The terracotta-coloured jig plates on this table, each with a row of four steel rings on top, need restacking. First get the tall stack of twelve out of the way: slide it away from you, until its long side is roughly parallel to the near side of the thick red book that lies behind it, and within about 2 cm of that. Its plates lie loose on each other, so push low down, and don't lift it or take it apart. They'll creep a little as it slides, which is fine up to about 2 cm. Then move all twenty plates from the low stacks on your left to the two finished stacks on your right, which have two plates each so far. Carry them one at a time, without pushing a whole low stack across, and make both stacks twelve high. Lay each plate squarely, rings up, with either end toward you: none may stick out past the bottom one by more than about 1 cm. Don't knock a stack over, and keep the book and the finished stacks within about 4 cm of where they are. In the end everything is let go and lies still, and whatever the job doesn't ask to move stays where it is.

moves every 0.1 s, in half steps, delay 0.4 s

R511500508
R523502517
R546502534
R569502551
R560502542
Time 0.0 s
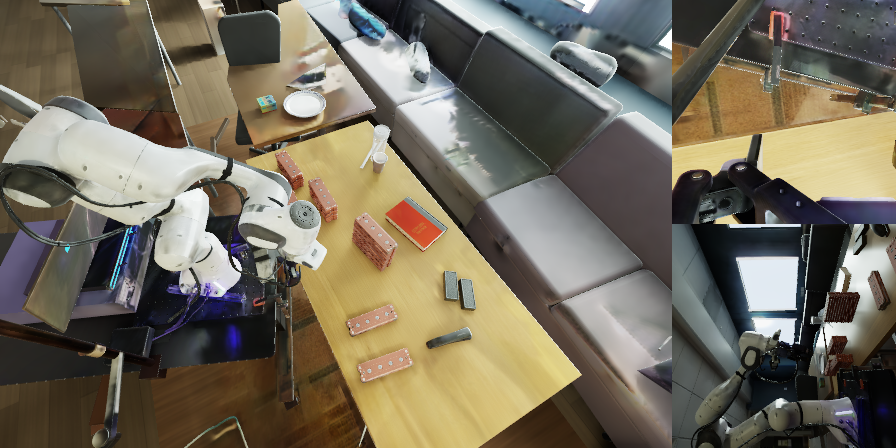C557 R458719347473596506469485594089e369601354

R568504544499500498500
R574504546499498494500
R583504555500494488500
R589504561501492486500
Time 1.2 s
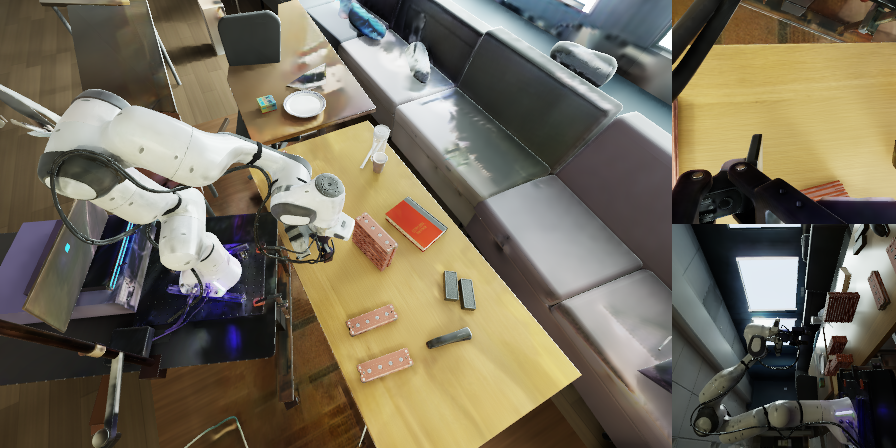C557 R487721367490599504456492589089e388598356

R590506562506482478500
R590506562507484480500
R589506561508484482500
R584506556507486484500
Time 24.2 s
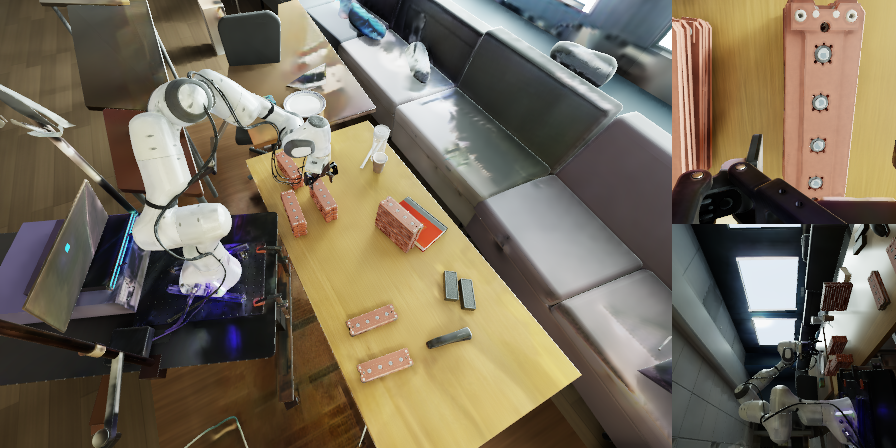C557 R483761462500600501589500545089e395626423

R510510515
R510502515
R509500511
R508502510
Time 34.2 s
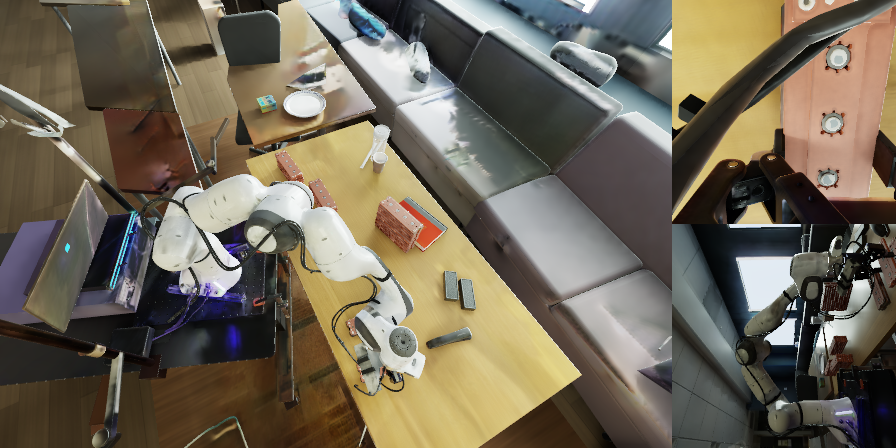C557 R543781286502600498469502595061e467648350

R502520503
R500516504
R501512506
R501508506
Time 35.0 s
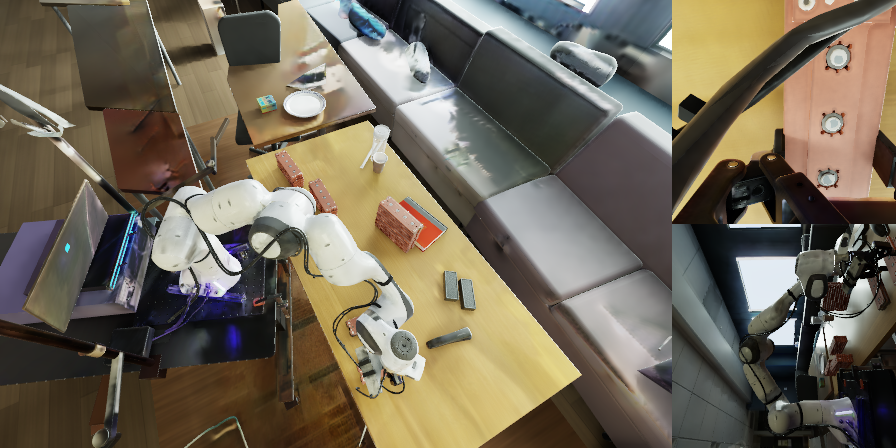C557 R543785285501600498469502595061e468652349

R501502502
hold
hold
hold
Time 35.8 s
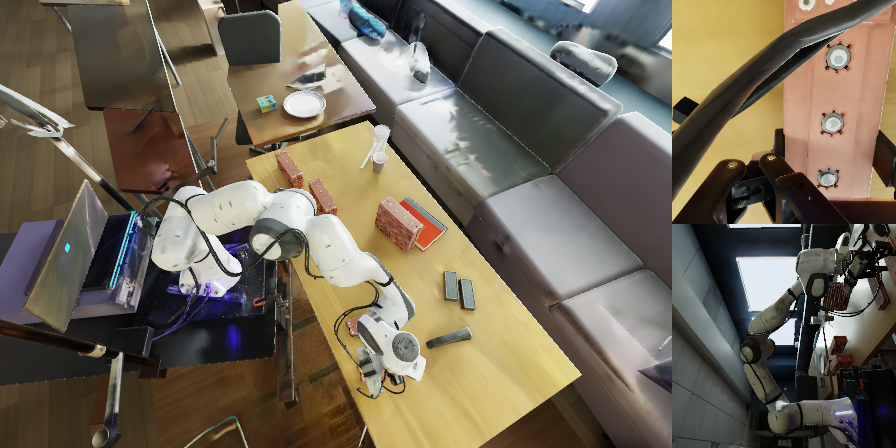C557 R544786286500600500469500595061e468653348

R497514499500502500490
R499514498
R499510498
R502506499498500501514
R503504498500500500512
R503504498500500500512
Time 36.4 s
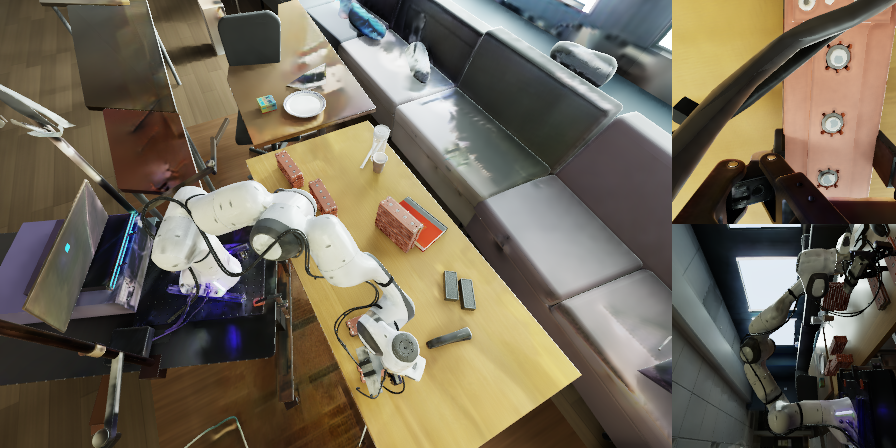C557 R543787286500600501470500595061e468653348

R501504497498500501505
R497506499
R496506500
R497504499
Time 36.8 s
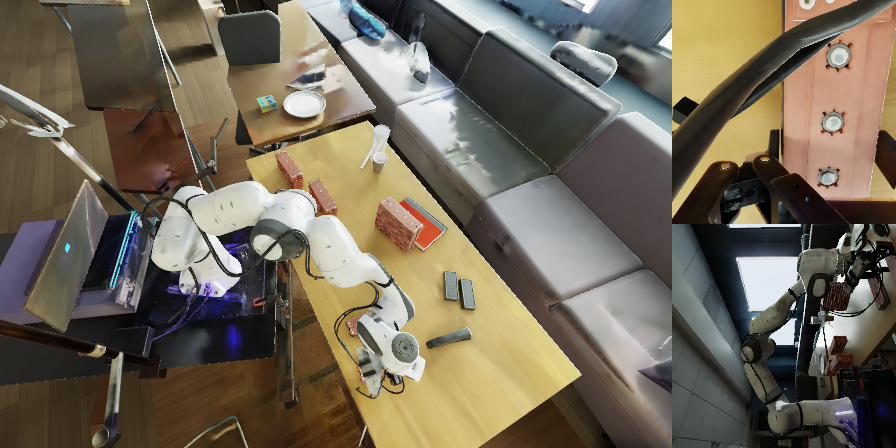C557 R544787286501600500470500595074e469653348

hold
hold
hold
hold
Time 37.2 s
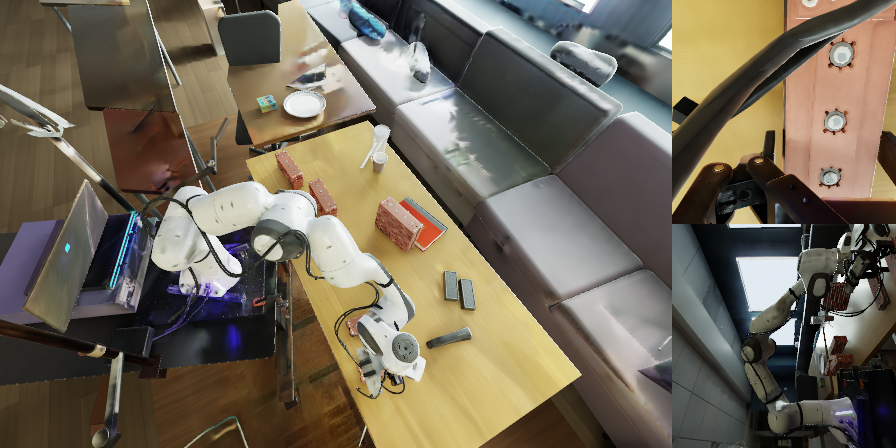C557 R544787286500600500469500595073e469654348

R498484501500500500516
R497472504500500500516
R494446517500500500514
R486422533
R473404567501508502500
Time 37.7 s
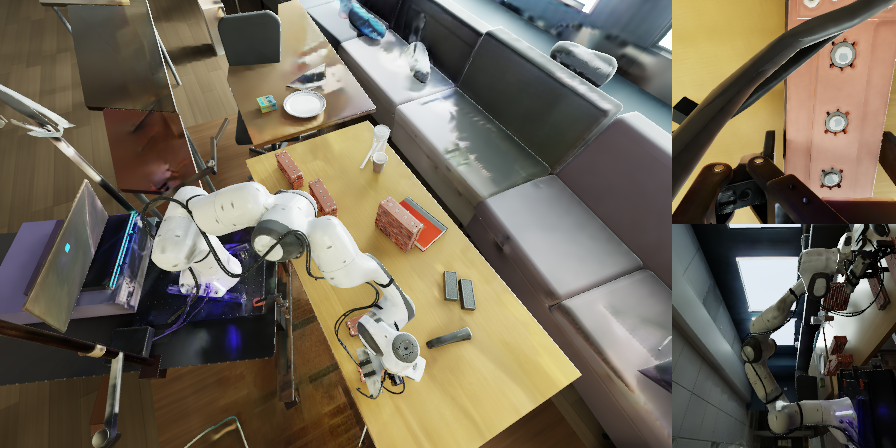C557 R544787286500600500469500595075e469654348

R456394598503514501500
R444406613504516503500
R436424616504516503500
R434440608502518503500
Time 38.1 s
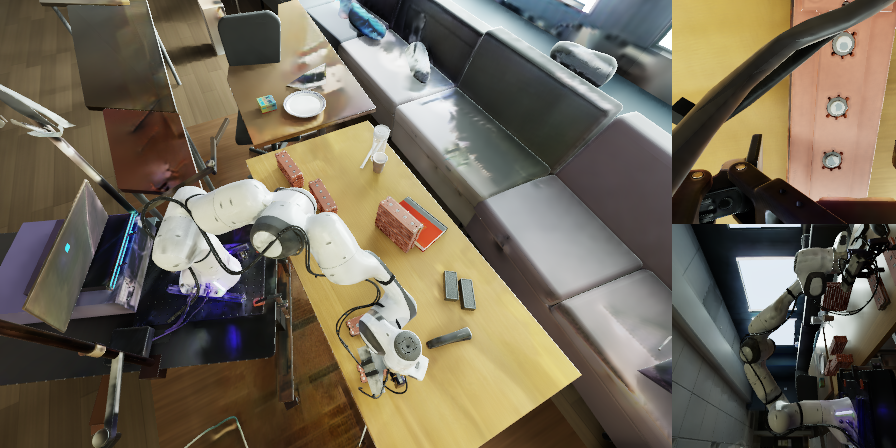C557 R545781287501600499470501595089e467649352

R432452600501518502500
R436458595498520501500e440418540
R439460591498520501500
R442464594499522498500
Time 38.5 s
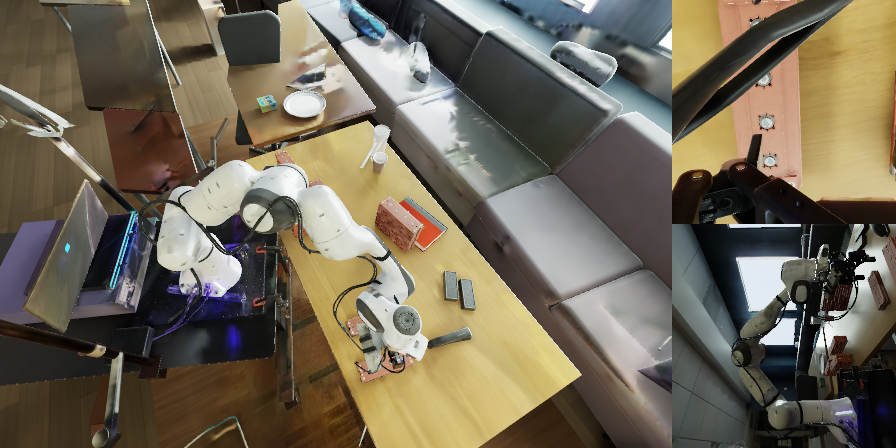C557 R542769302501600500478500598089e463638360

R443464596499522498500
R444466593499522498500
R443468596499522498500
R445470595498524497500
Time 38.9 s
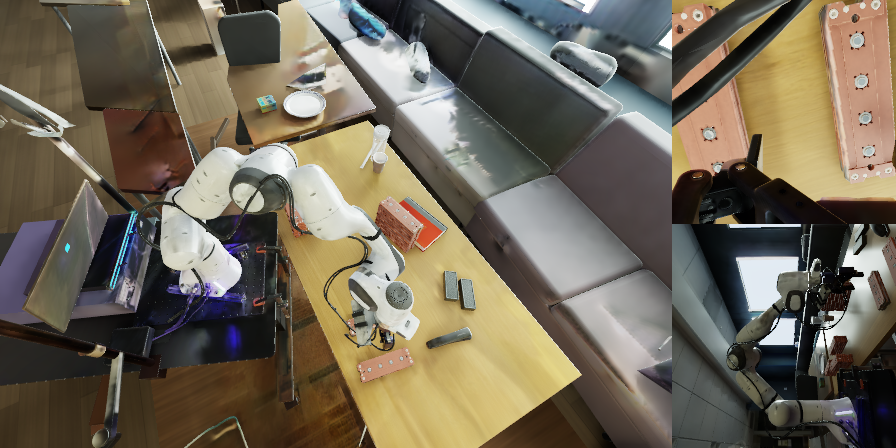C557 R537765316499600500489499599089e457630368

R444474593498524497500
R444476593498524497500
R444476593499526498500
R446478592499526498500
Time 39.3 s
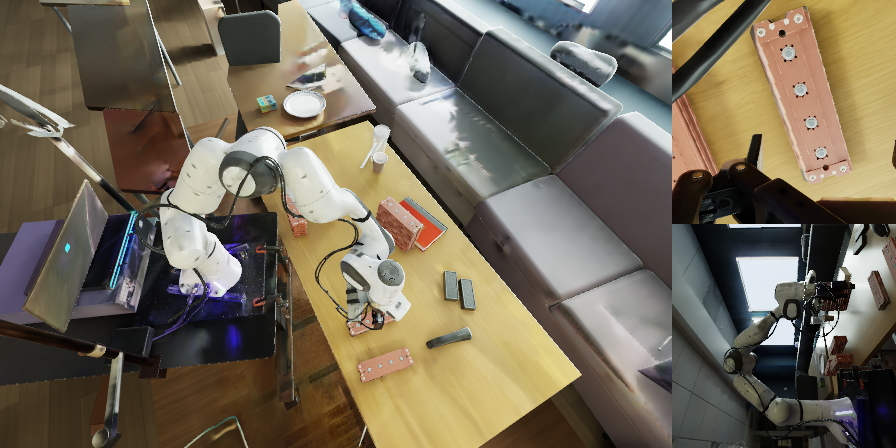C557 R532762330499600501501499600089e451624374

R448478591498526497500
R448480591498526497500
R447482589498526497500
R448482591501526497500
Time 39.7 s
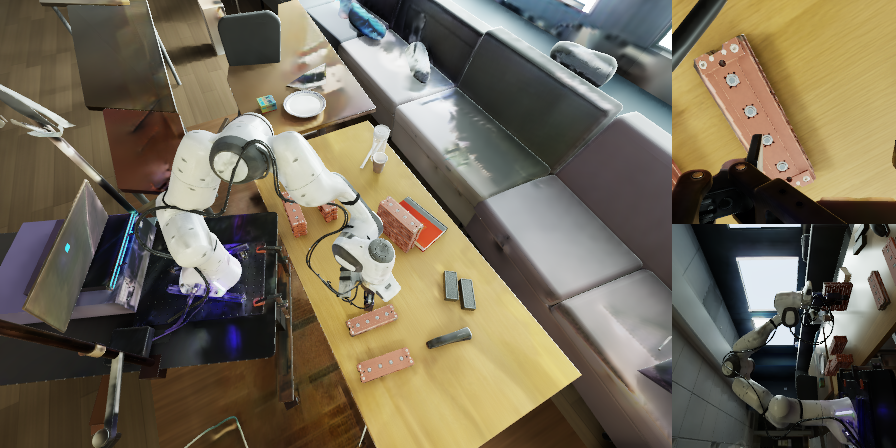C557 R527761344499600500515500599089e445620380

R449484590501526497500e444462502
R450484587501526497500
R450486587500528496500
R449486590500528496500
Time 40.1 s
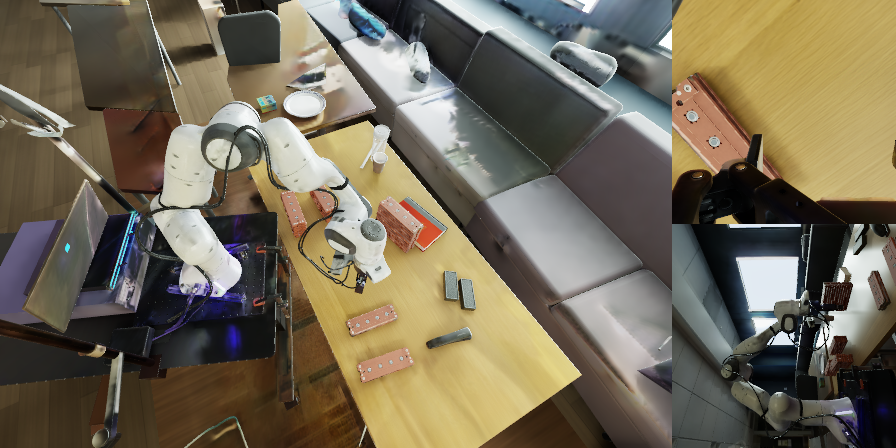C557 R522759358499600500529501596089e439617385

R449488590500528496500
R449488590501526497500
R451490589501526497500
R452490586501526497500
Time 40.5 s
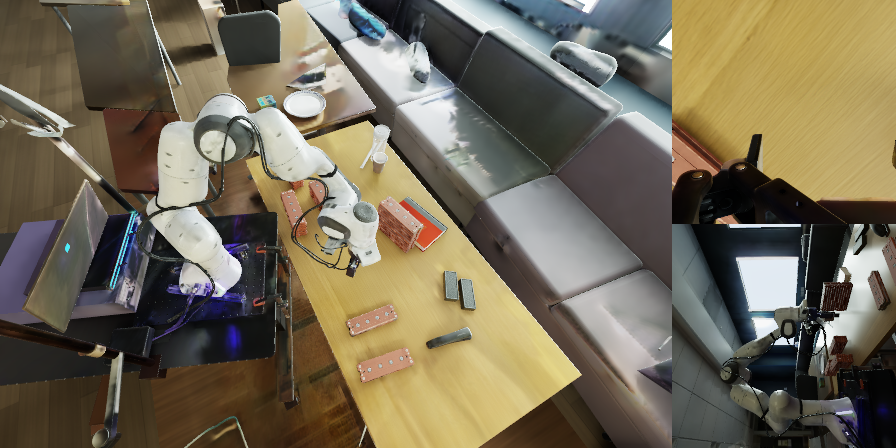C557 R518759370499600499541501591089e434614389

R453492584501526497500
R454492585501526497500
R453492584503526496500
R454494585503526496500
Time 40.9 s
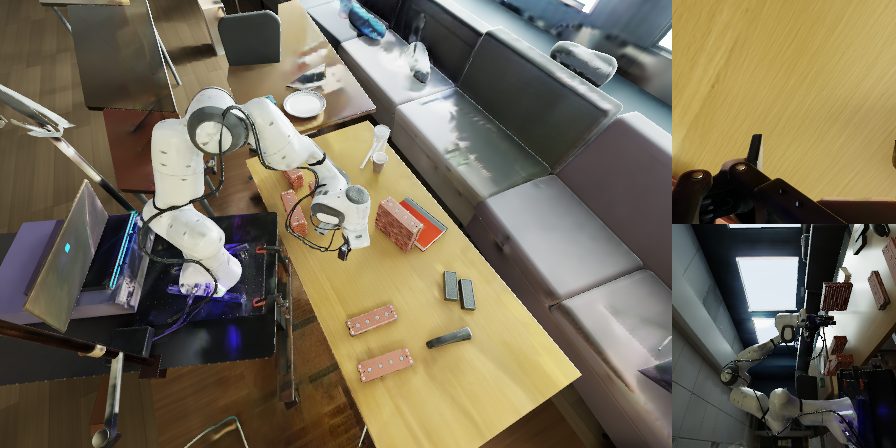C557 R512758386499600499555502583089e428613394

R454496585503526496500
R454496585503526496500
R455498584503524496500
R456500586503524496500e472492507
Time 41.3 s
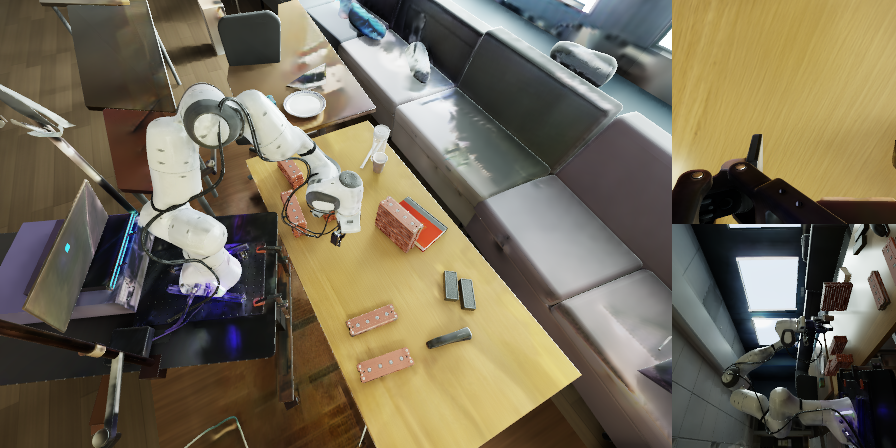C557 R507759400499600499566502575089e423613398

R460502584503524496500e474496510
R461504586503522496500
R464504588501522497500
R465504590501520497500
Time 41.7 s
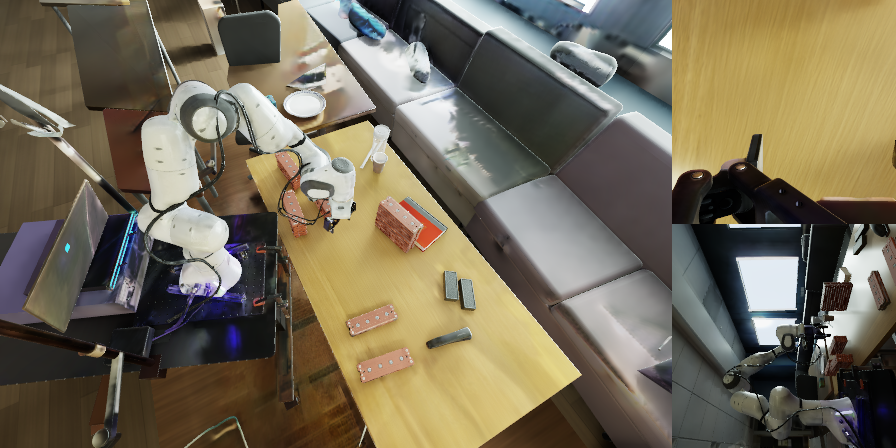C557 R502759414499600499575502566089e418613401

R466508592501520497500
R466512592500518500500
R465514590500518500500
R465518590501516502500
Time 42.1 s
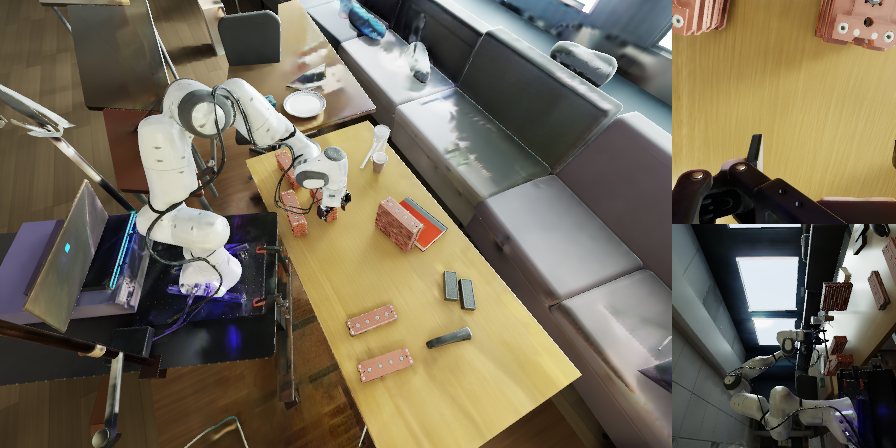C557 R496759427500600499582500557089e414613404

R463518589501514502500
R466518583501512502500
R473514563501510502500
R477514554502506503500
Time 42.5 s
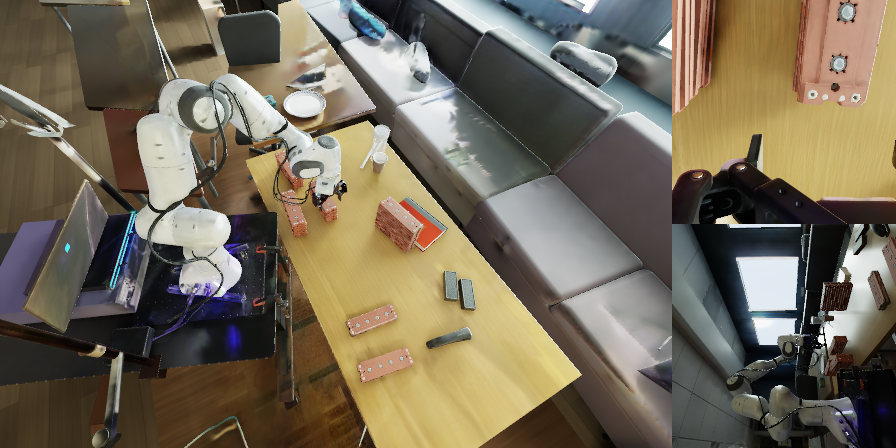C557 R492760441501600499587499550089e411616409

R479512544
R479510541
R479510537
R479510532
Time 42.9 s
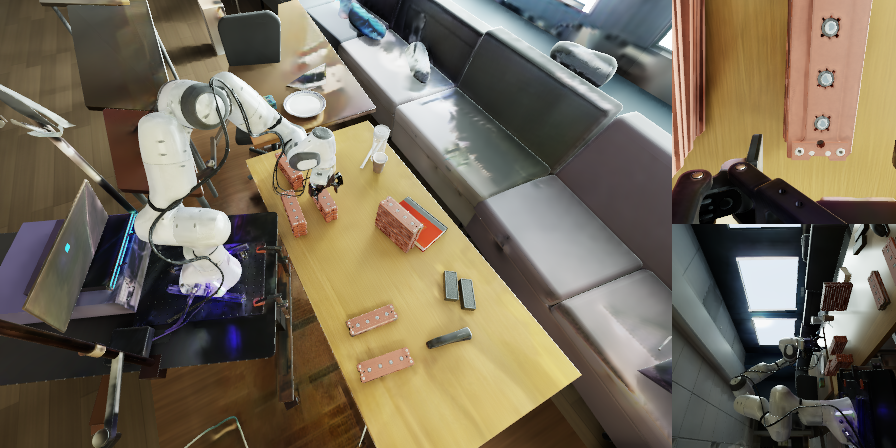C557 R488761452502600499589499546089e408619414

R480510530
R480510525
R481510524
R480510522
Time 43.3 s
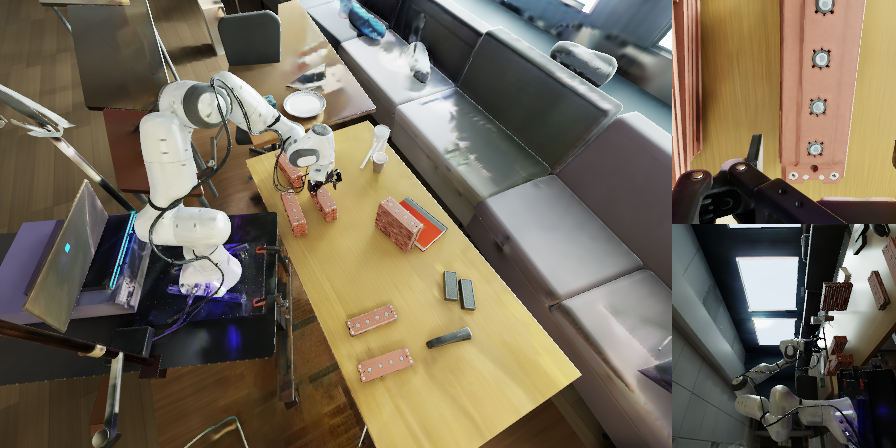C557 R487762456501600500589499546089e407620416

R481510520
R484508516
R485506510
R486506508
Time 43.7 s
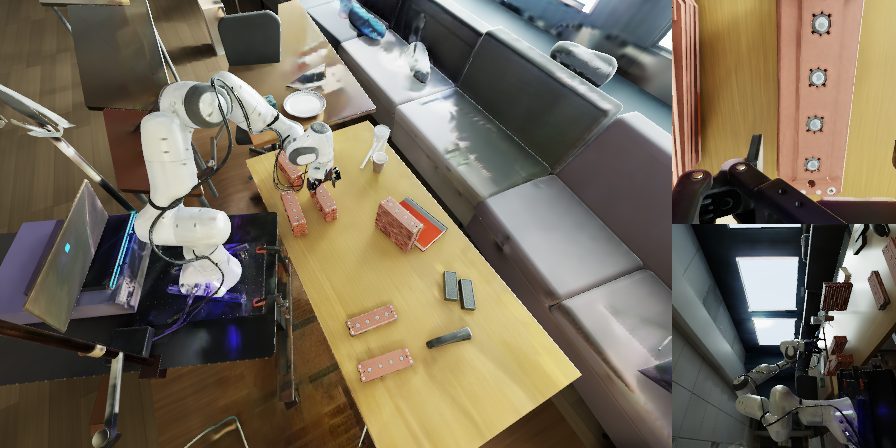C557 R486763460502600499589499546089e407621417

R487504505
R487504505
R485504506
R487502505
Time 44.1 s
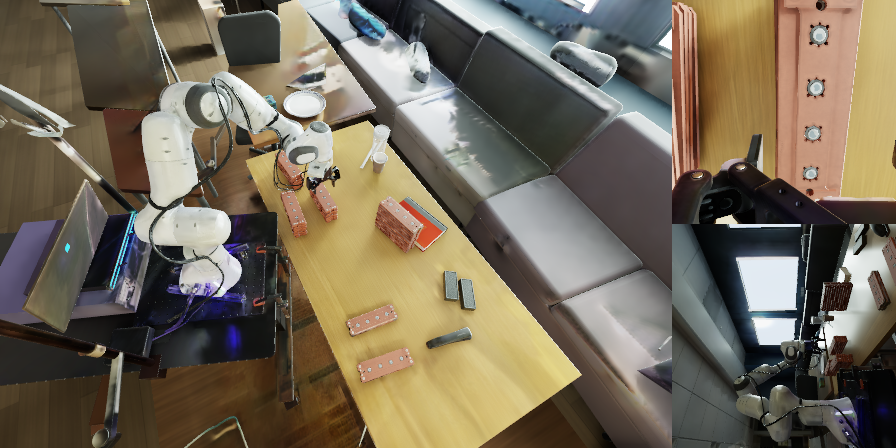C557 R486764461502600499589499546089e407622418

R492502502
R496500500
hold
hold
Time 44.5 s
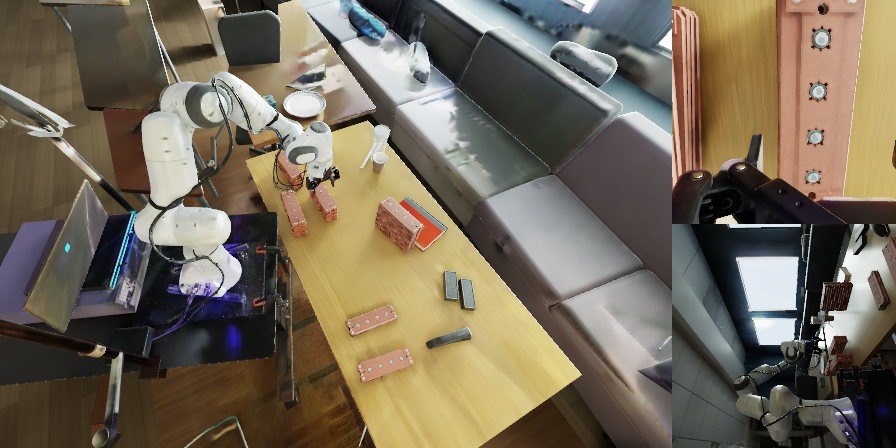C557 R485764462501600500589500545089e407622418

hold
R500518500
R499536503
R502556503
R509568504
R515560503497496495500
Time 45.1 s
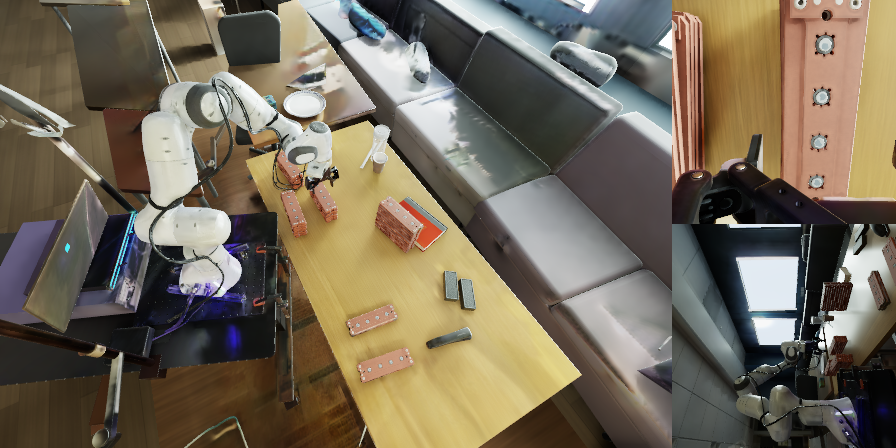C557 R484765462500600500590500545089e407623419

R518548504499496494500
R518530504499494494500
R519516505502494495500
R518506504502494495500
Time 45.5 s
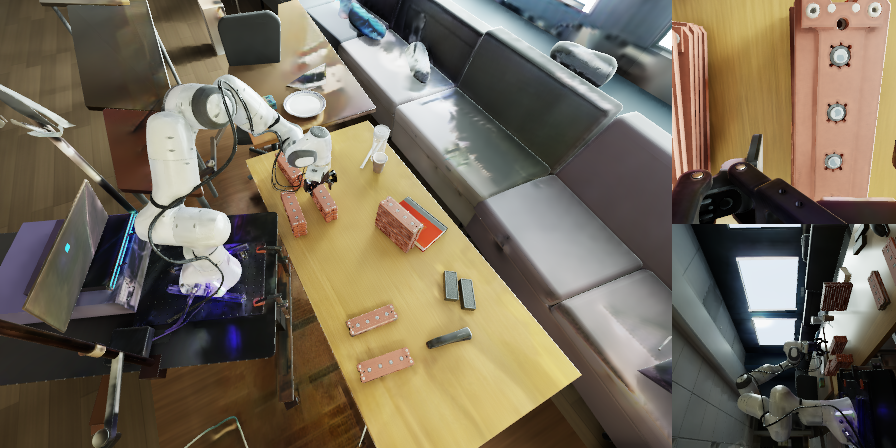C557 R482772462497600500590503543089e408626421

R518502504502496495500
R515502503502496495500
R514504501502496495500
R512504500502496495460
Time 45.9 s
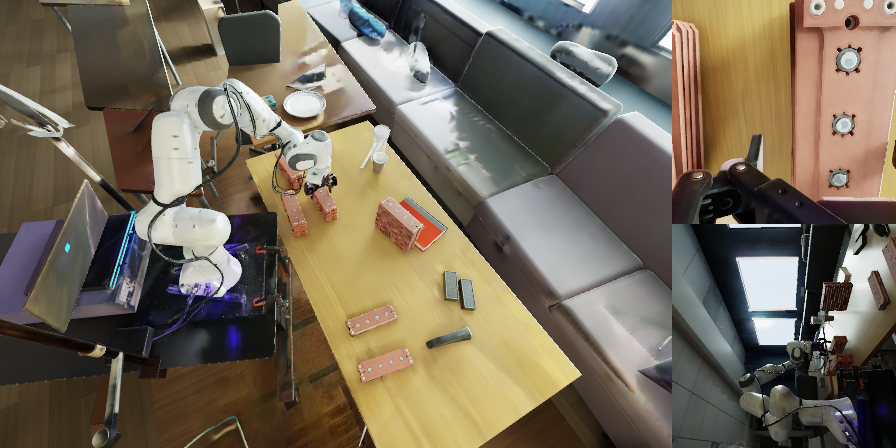C557 R482775462498600499590503543089e409629423

R508504498501498497460
R503504498501498497460
R500502500500500500460
R498500501500500500460
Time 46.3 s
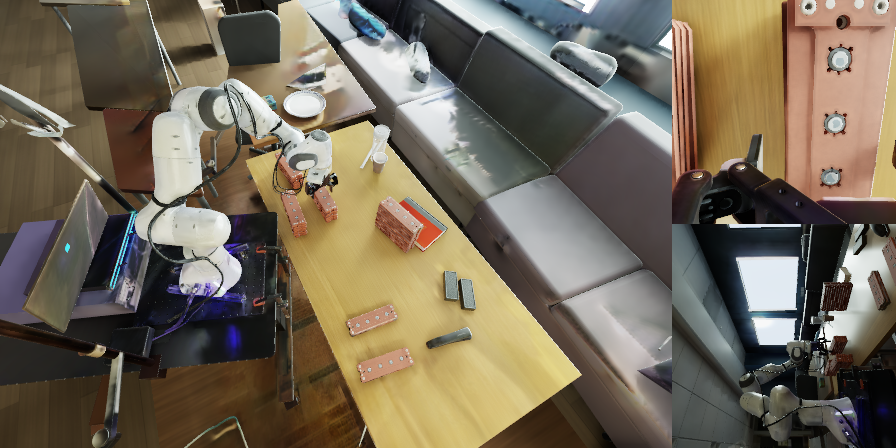C557 R484775463499600499590501544087e409629423

R498500501500500500460
R498500501500500500460
R498500501500500500460
hold
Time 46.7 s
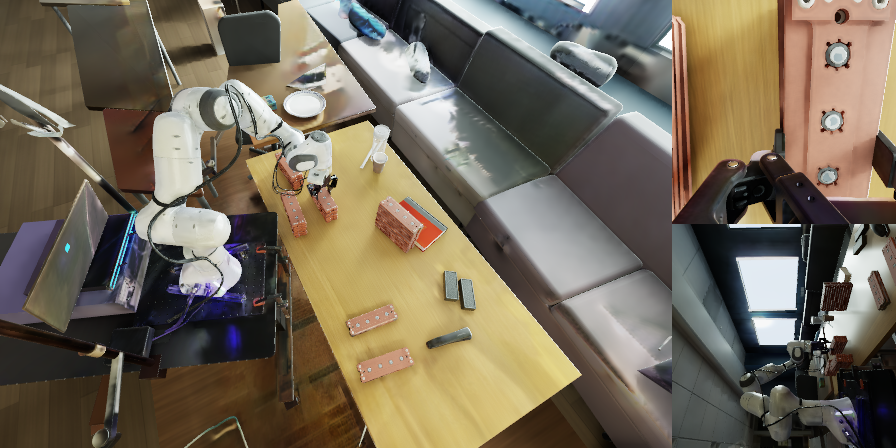C557 R484776462500600499589500545061e410629423

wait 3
R500484500
R500468500
R508452477
R515436453
R520438425500494500490
R517444403499490503490
R515452395500486504490
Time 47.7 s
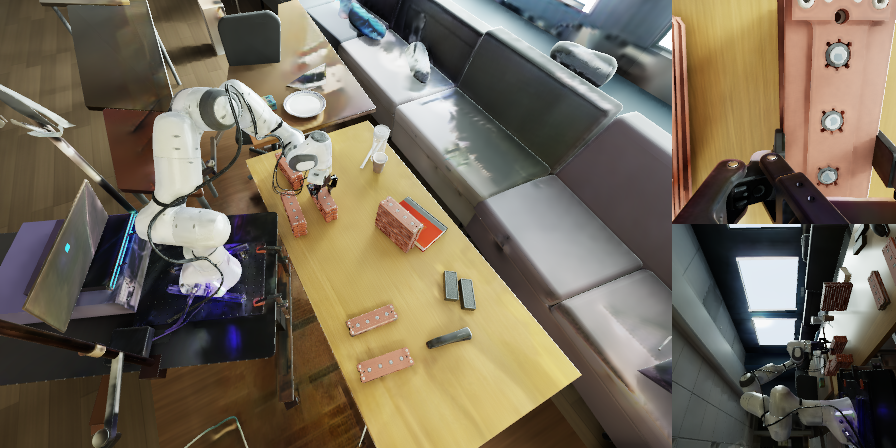C557 R485775463500600500589500545061e410629423

R516462393500480504490
R519466394499474503490
R518470396499470503490
R517472399501466502490
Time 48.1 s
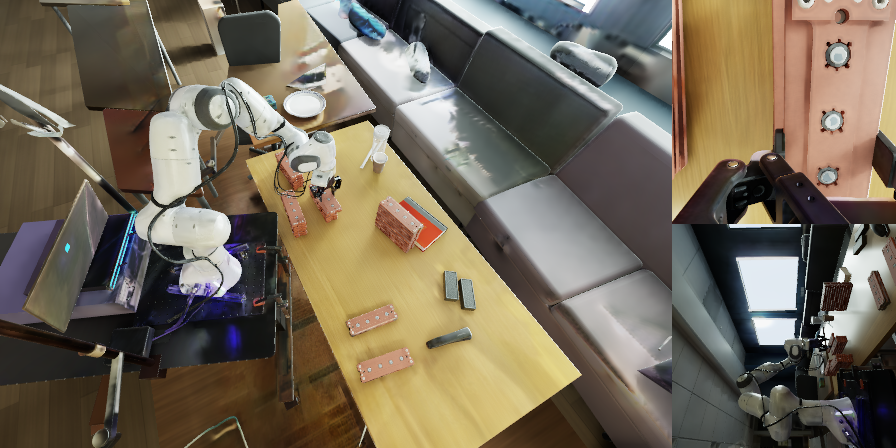C557 R490770453501600500588499547061e411625419

R518474401501464502490
R516476406501464502490
R516478406501460502490e533462431
R516480409503458501490e535464430
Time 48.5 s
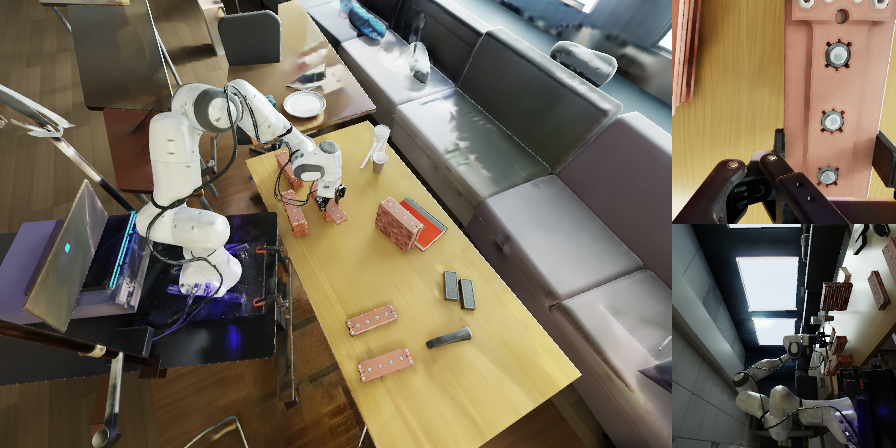C557 R495769438500600499581500559061e416621414

R513480420503462501490
R513480417504460503490
R515482416503456501490
R511482430503462501490
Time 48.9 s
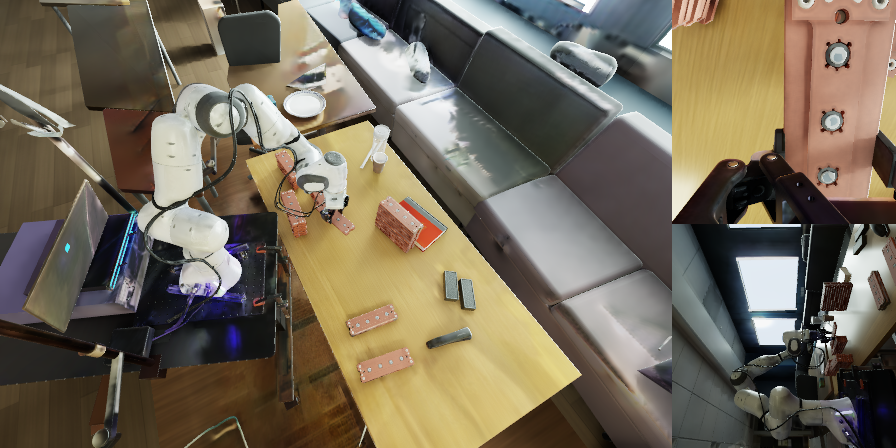C557 R499769424501600498569501573061e421619408

R513484424503460501490
R514486422503458501490
R510486432503462501490
R514486426501460502490
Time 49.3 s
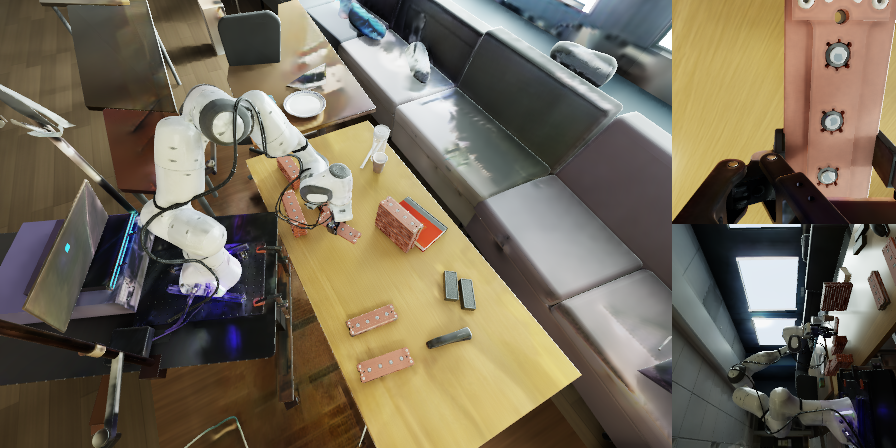C557 R503769413500600499555501583061e426618403

R515486421500458500490
R513486433500462500490
R515488428502462499490
R516488422503458501490
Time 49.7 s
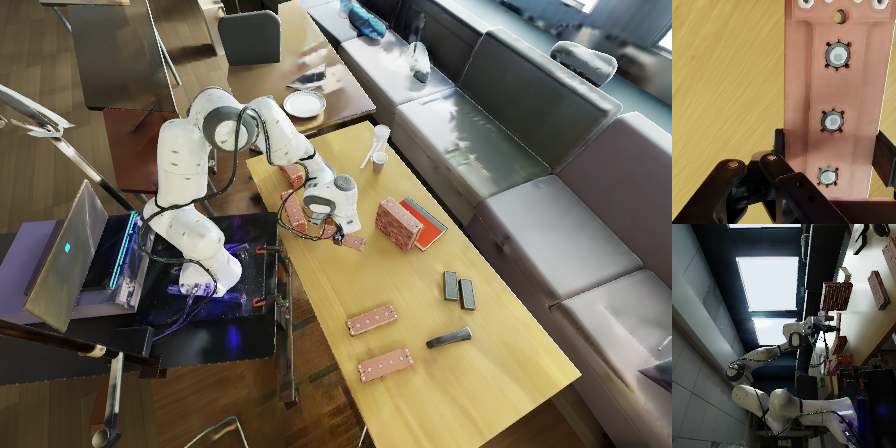C557 R507770400500600499536501593061e431617397

R516488429503462501490
R519488423500462500490
R525488422500460500490
R526490428502462499490
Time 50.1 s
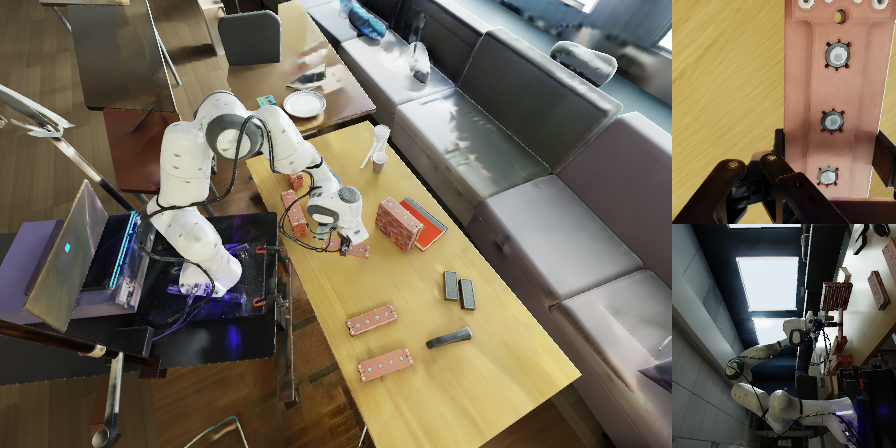C557 R510771389500600499518501598061e436617392

R530492422502462499490
R531496416500462500490
R532498414500462500490
R535504410498464501490
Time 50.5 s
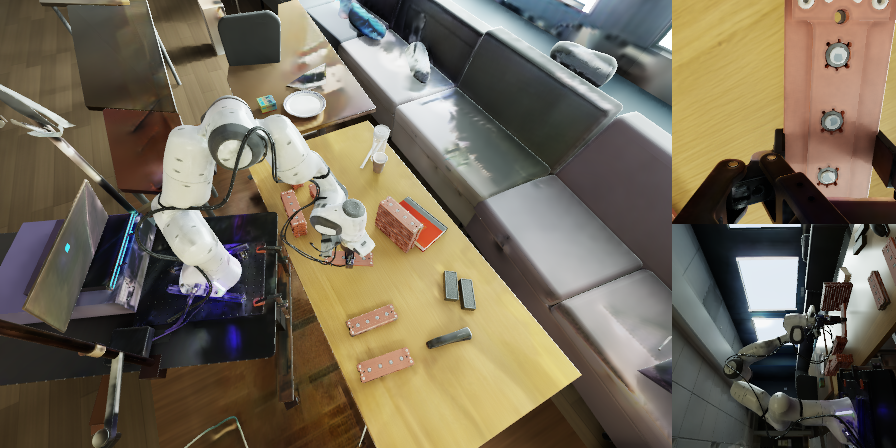C557 R514771377500600500499500600061e440618386

R534508408498466501490
R534510408497468502490e533516448
R533512411497472504490
R531512416499478503490
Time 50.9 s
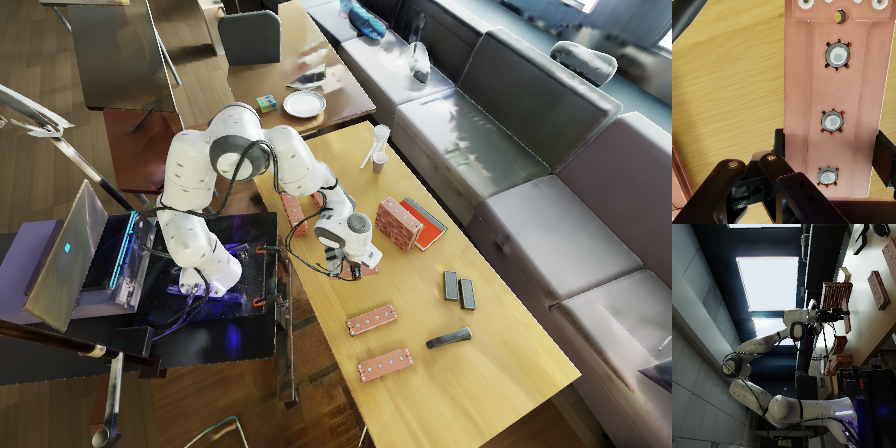C557 R518771365501600501482499598061e444618379

R524508436499484503490
R519508448499490503490
R516506459500492504490
R515506464500494504490
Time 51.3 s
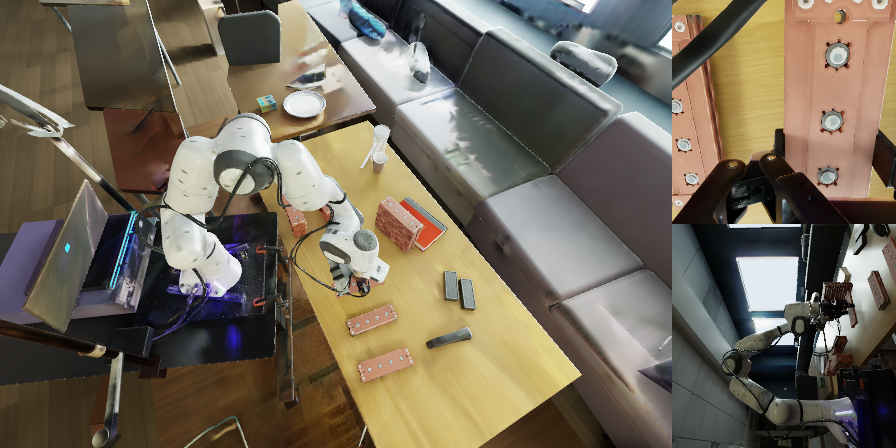C557 R523773351502600500469500595061e448621372

R513504465498496505490
R510502469498496505490
R506502474498496505490
R504502475500496504490
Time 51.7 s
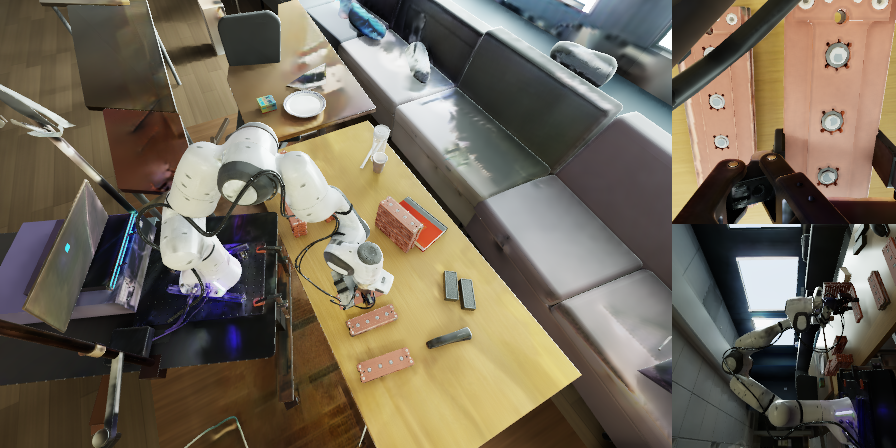C557 R525774344502600500466500594061e451623368

R503504476500496504490
R503504476500498504490
R502502478
R501500486
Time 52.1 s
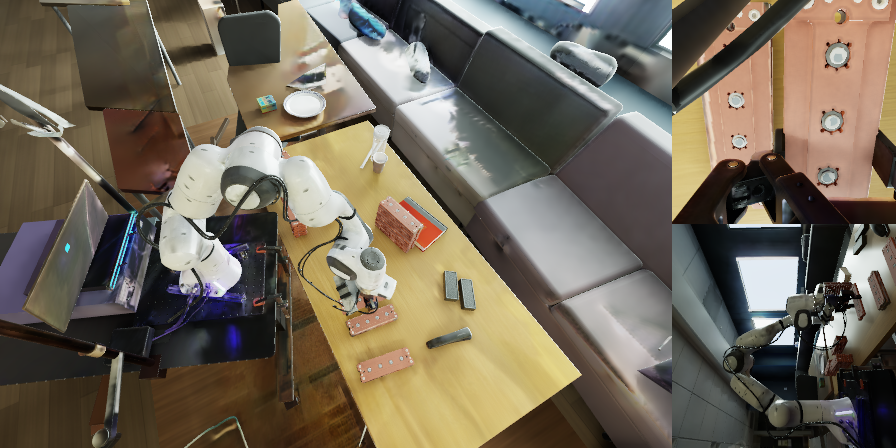C557 R527776340503600500466501594061e453625367

R501498493500496504490
R500496496500496504490
R500494496500496504490
R499494494
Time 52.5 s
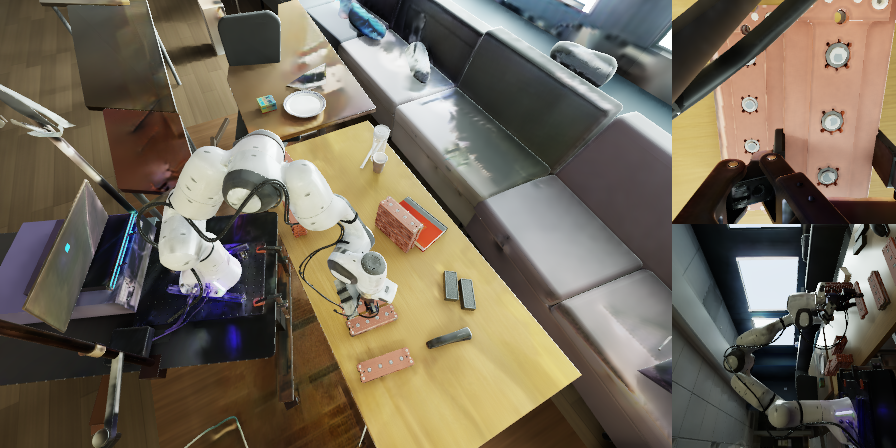C557 R528777338502600500466501594061e454626366

R499496494
R497496495
R497498495
R496498497
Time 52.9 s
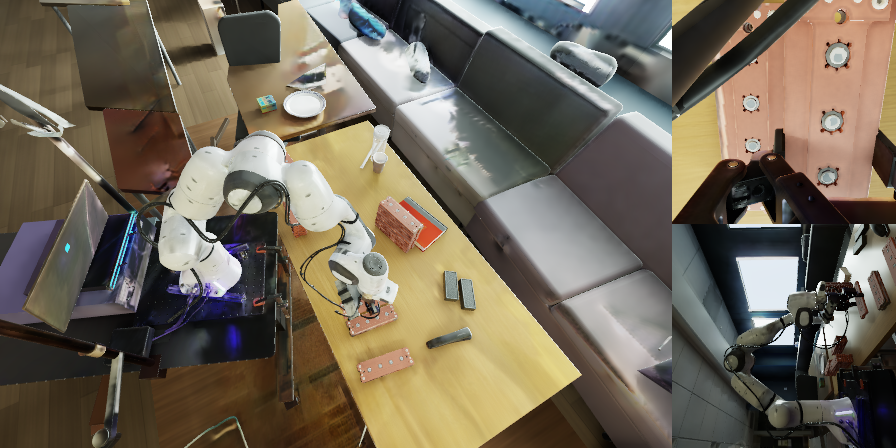C557 R528777338501600500464500593061e454626365

hold
hold
hold
hold
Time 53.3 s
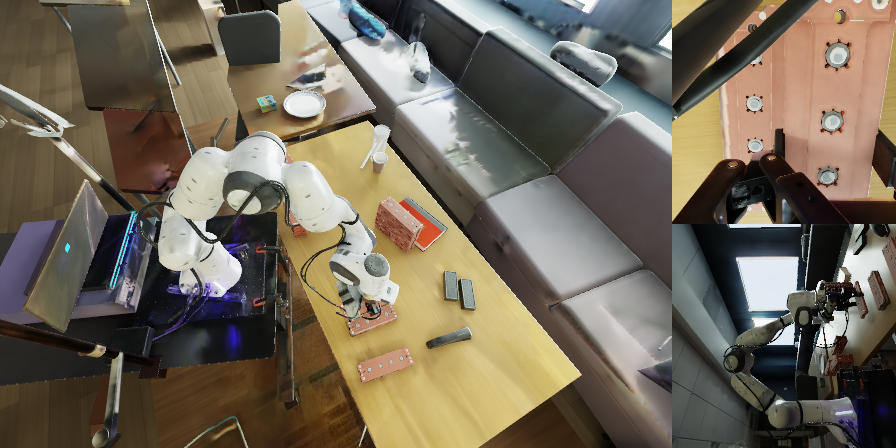C557 R528777337501600500464500593061e454626365

R506498490
R513498479
R524508461500502500490
R532518450
R534526447
R532530450
R526528465
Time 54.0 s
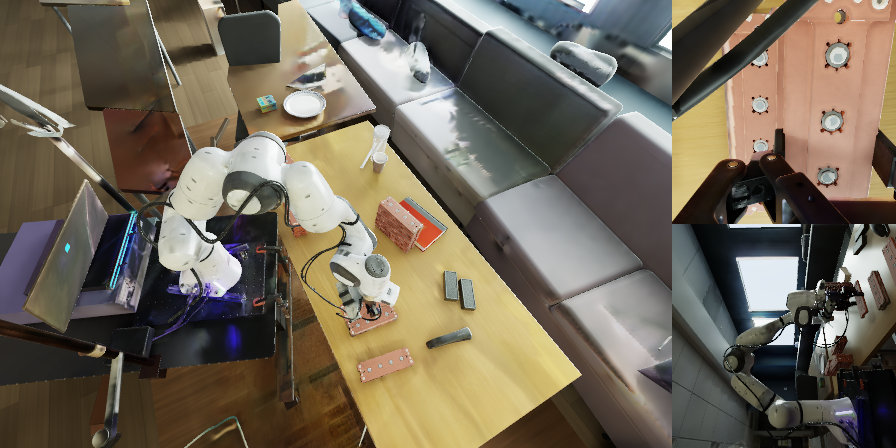C557 R528776335500600500464500593061e454626364

R521530479
R517530490
R516532496
R514530497
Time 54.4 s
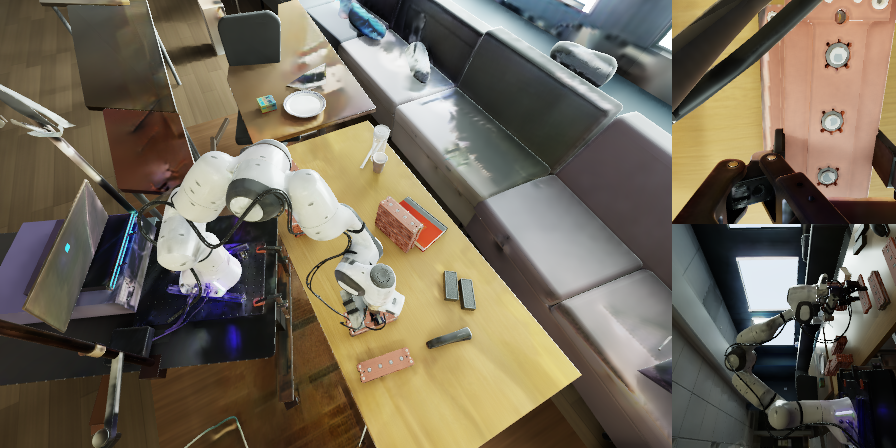C557 R532778327500600499466501594061e457629362

R512526498
R512526498
R512526500
R512526500
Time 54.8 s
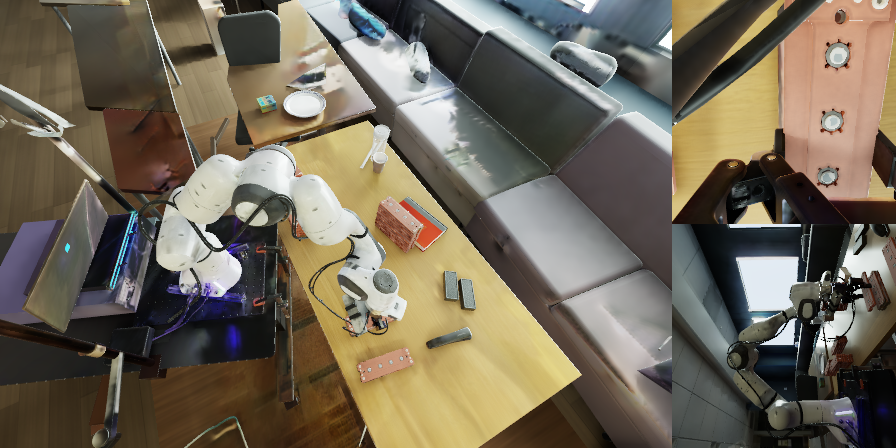C557 R533781325500600499466501594061e459632361

R511522503
R511518503
R511514503
R511512503
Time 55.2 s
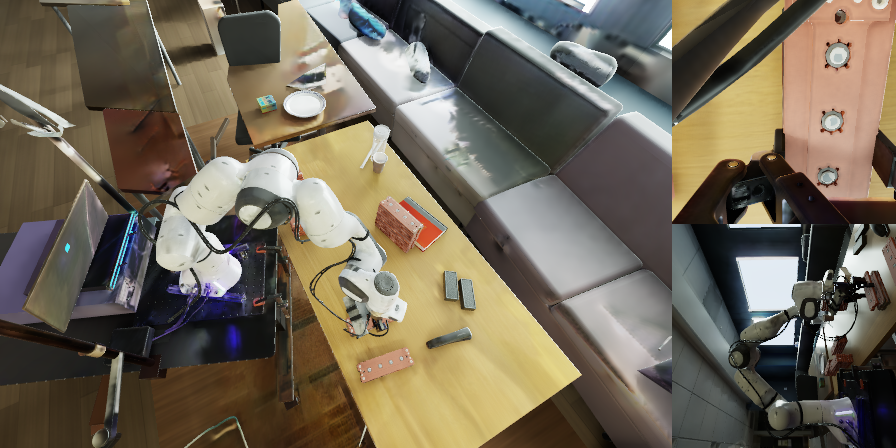C557 R534783325499600499465501594061e460634360

R510510501
R509510500
R507508501
R504506500
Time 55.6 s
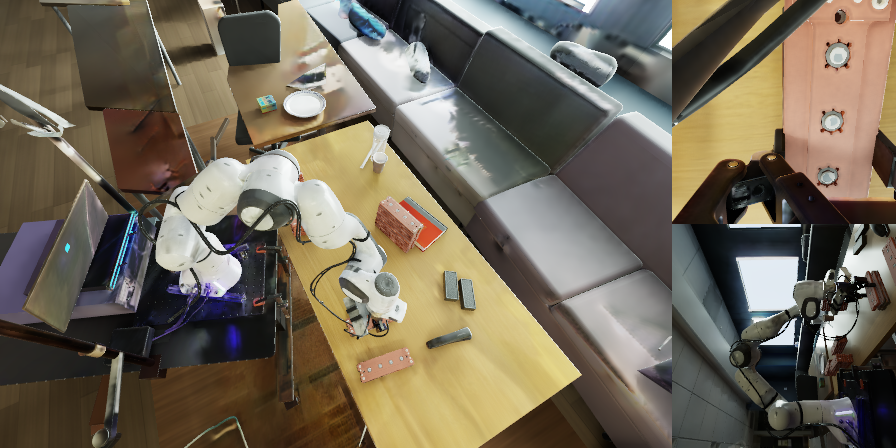C557 R534784325499600499465500594061e461635360

R504502503
hold
hold
hold
